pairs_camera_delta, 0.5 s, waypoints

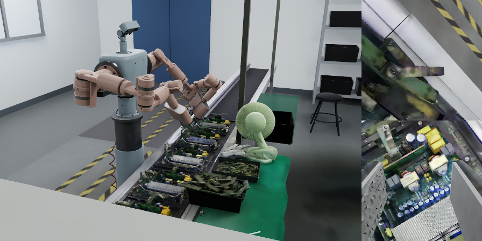R 40 40 1906, 38 61 69, 65 35 -67, 39. L 37 -5 2282, -62 66 42, -32 -71 63, 81. Camera 893, 0 -94 -34

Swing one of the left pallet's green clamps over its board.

R: position x=+0 y=+0 z=+0 rotation rx=+0.1 ry=+0.0 rz=+0.0 grip=+1 | L: position x=-20 y=+7 z=+5 rotation rx=-0.1 ry=+0.2 rz=+0.1 grip=+1
